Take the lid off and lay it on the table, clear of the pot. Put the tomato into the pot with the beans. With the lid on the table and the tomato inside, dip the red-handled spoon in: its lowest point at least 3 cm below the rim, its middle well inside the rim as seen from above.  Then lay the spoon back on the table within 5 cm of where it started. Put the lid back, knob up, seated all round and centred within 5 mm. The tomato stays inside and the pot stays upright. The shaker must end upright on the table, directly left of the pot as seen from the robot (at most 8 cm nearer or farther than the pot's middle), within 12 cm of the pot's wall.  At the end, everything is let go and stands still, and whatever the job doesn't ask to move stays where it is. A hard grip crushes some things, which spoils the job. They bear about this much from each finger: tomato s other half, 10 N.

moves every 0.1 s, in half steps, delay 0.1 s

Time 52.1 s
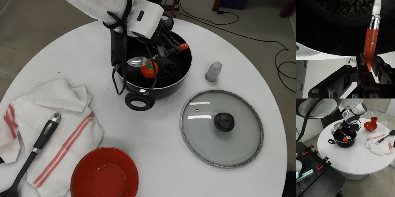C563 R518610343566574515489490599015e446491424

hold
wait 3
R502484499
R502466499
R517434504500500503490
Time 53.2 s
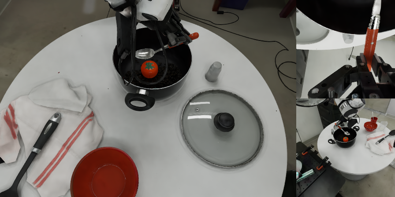C563 R526598343566574514488492599015e449483426

R639496556498504535490
R644518554497504539490
R645528548495504541490
R634542544495504544490
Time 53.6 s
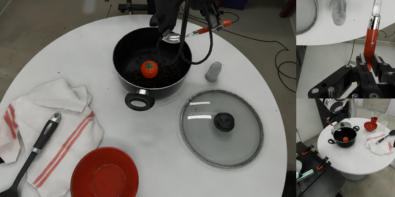C563 R548596352556582513490491599015e462473423

R624554539492506543490
R610574538492506540490
R602592537491504536490
R588614539492504528490
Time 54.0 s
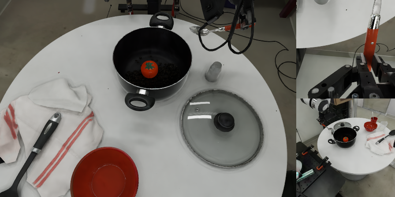C563 R569605360540591511493491599015e485468415

R576630538494504521490
R564638532497504513490
R559646529
R544638518
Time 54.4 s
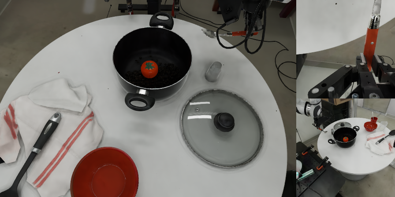C563 R580619368529595507495495600015e505472409

R531628508
R520604502
R514582498
R513558500
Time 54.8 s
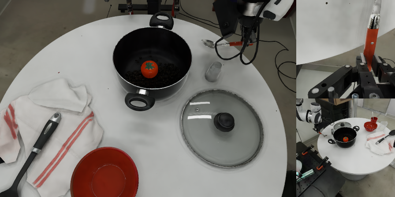C563 R583633369529595506496495600015e512481403

R513542503
R514534507
R512530508
R511528509
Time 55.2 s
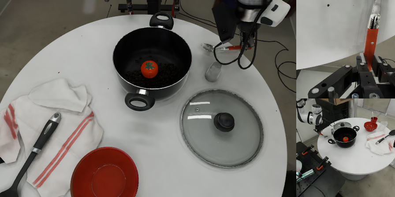C563 R584636368529595506496495600015e512485402

R506522508
R503514503
R500504500
R499498498
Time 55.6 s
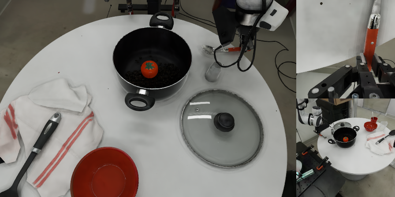C563 R585640370529595508496493600015e513488400

R497494500
R497496500
R497496503
R497496503
R497496503
R497496503
R497496503
R497496503
R497496503
R497496503
R497496503
R497496503
R497496503
R497496503
R497496503
R498496501
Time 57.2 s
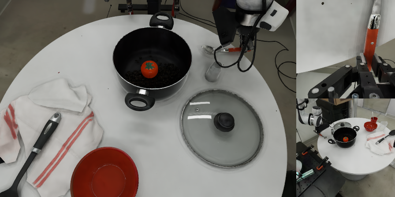C563 R585640369529595508496493600015e513488400

hold
hold
hold
hold
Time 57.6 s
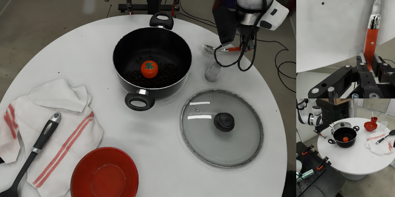C563 R585639369529595507496494600015e513487400

hold
R500502500502500499540
R501502502502500499540
R501502502502500499540
R504500502502498499540
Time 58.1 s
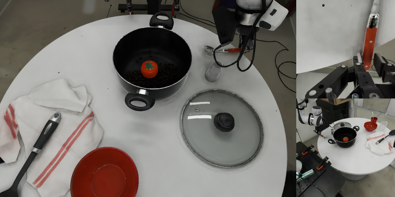C563 R585639369529595508496493600030e513487400

R504484502502498499531
R504466502500498500523
R493450482500508500513
R482440466501516504500
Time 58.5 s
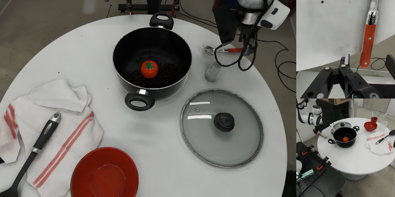C563 R585638369530595508496493600064e512486401

R464442429504536507500
R449450399506552510500
R446462383507566512500
R446472373507574515500
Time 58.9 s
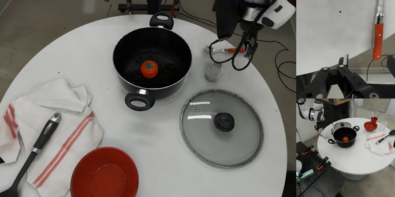C563 R580630360528596505514491599066e510481403

R450482375509578516500
R456486380509578516500
R465488383509578516500
R467488386509578516500
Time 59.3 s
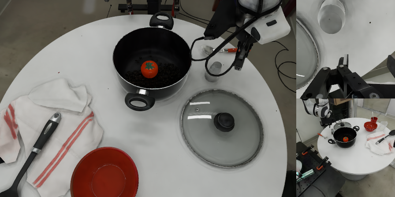C563 R571626342522598500551488585066e512479405

R466488385507578518500
R465490383507578518500
R463492382509578516500
R462496378507580515500
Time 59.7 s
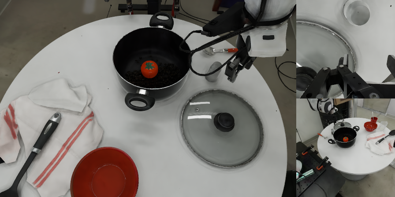C563 R564622327513599498581491558066e518480405

R460502369507578515500
R459510362507576515500
R463516366506566513500
R470520374505554512500
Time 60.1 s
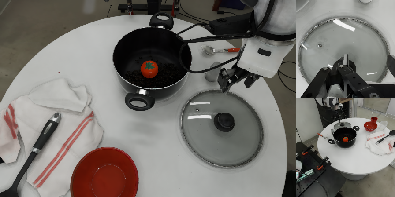C563 R555617311505600499598496522066e522484404

R482526398502538509500
R493528420502524506500
R505530446500514503500
R513530466500506503500
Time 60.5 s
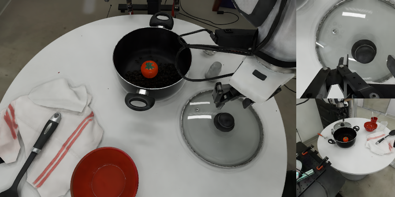C563 R550616298501600501600499502066e523494400

R515530480
R512526487
R511524491
R509524492
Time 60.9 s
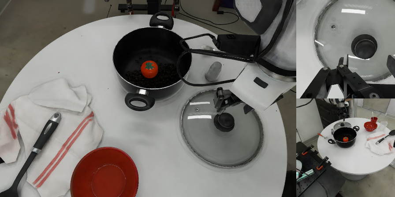C563 R550617295501600501600499499066e524497399

R509522495
R506516495
R503510497
R500502497
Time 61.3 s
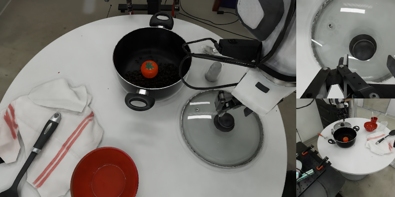C563 R552620295500600501600500500066e525500398

R497496500
R497494500
R497494503
R498496504
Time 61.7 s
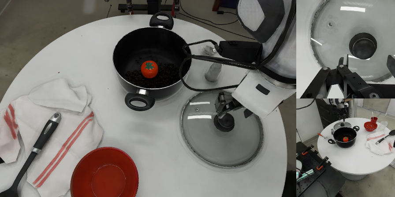C563 R552620294499600500600501500066e526501398

R498498504
R498498504
R498498504
R498498504
R498498504
R500498506
R501498504
R501498504
R501498504
R501498504
R501498504
R503496503
R501496502
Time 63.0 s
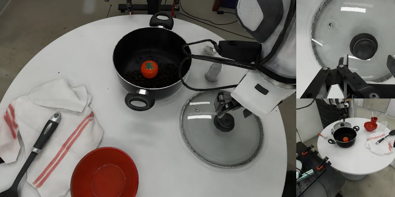C563 R551620294499600500600501500066e525501398

R502510496
R502526493
R502550490
R503572487
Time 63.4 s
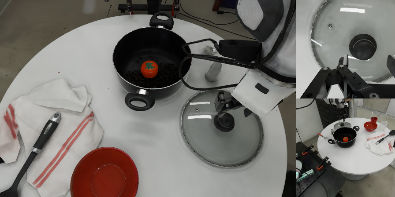C563 R551620295500600501600500499066e525501398

R503578485
R503574479
R503556479494500500500
R503538482492500499500
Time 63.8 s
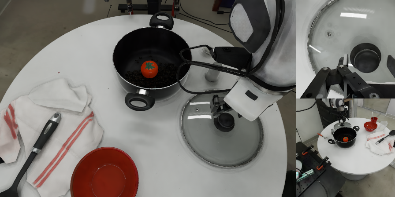C563 R551628297499600504600501499066e525505397

R503524479492500499500
R505518478492500499500
R505516481493500498500
R505516481493500498500
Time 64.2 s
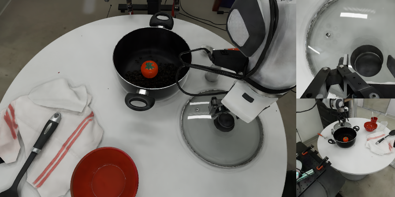C563 R551630297499600503600501499066e525507397

R505516481493500498500
R503516479493500498500
R501516483494500500500
R503514487
R504508489
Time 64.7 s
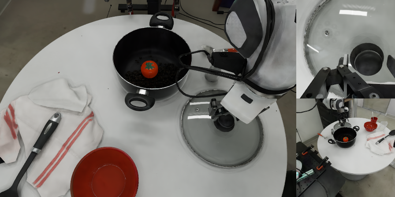C563 R551631296500600501600500499066e525508397

R502504490
R502498493
hold
hold
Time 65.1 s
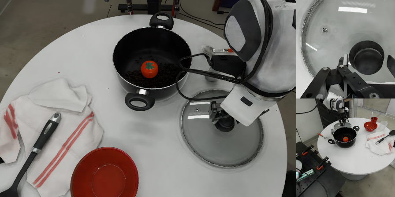C563 R551632294500600500600500499066e525509396

R498498504
R498500504
R497500505
R497500505
R497500505
R498500504
R498500504
R498500504
R498498504
R498498504
hold
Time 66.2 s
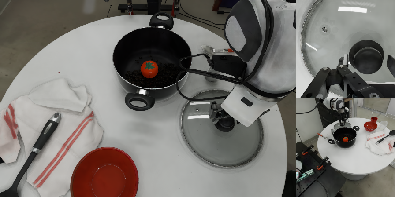C563 R551632294500600500600500499066e525510396

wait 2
R498498501500500500460
R498498501500500500460
R498498501500500500460
R498498501500500500460
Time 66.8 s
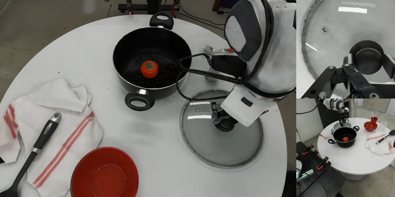C563 R551632294500600500600500499049e525510396

R498498501500500500460
R498498501500500500460
R498498501500500500460
hold
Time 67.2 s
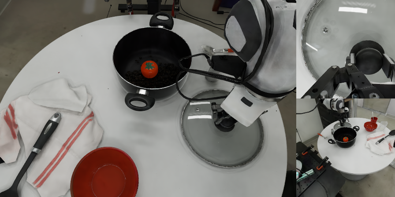C563 R551632294500600500600500499046e525510396

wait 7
R500478500
R500460500
R497414503
R494370502
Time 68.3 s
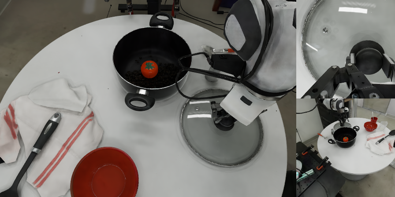C563 R551631295500600501600500499046e525507397

R482330513
R471306527
R447308552
R430320575
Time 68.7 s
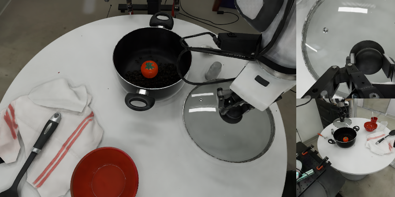C563 R549612295500600500600500498046e523494400

R406354600
R390382618
R378418629
R374442630496494498490
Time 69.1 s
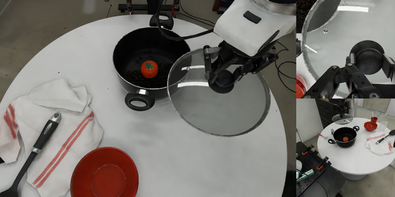C563 R535593308499600503600501497046e517472411

R373466625493494498490
R375478621492494499490
R381494613490494498490
R385502602489494499490
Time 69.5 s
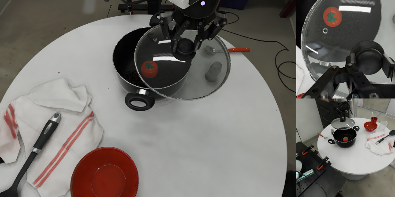C563 R515591328499600505600501497046e510459423

R407518576489494499490
R428530551487494497490
R460530515487494497490
R481524487487494497490
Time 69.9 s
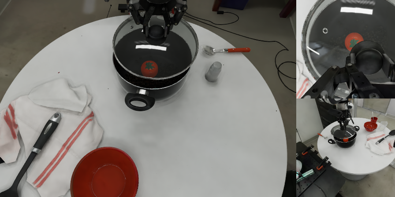C563 R500598346499600506600501498046e505454429

R497506466487496497490
R503494451487496497490
R505488446487498497490
R505486444487498497490
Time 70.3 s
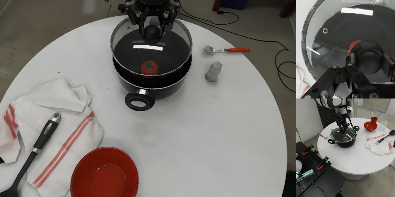C563 R498602350499600505600501498046e504454429

R506486445487498497490
R505486446490498498490
R504488452492498499490
R503492463494498500490
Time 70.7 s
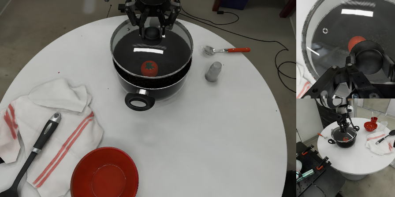C563 R498601347499600502600501499046e504454428

R502498477
R502504490
R502506499
R500504503
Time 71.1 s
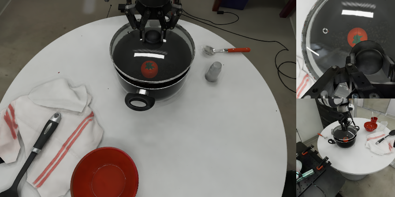C563 R498600342500600500600500499046e504454427

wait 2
R500496503
R500496503
R500500500496500498490
R500504500492500499490
